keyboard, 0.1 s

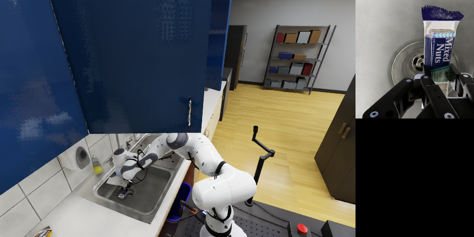R -381 1058 864, -4 100 -1, -99 -3 16, 29. Camera 969, 0 48 88, 100 0 0

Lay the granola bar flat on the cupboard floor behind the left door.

> r29 e1 j1 x29
